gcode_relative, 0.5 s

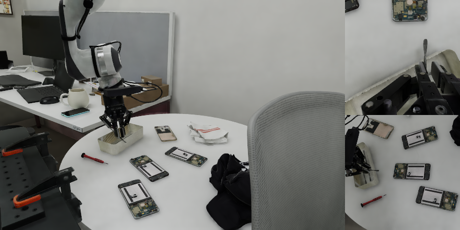R 486 225 63, -3 -40 -92, -100 4 2, 15. Camera 110 -545 465, 59 72 -35, 78 -62 4

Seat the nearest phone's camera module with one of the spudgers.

G91 G1 X0.1 Y0.5 Z0.1 A0.3 B0.3 C0.0 S15.8
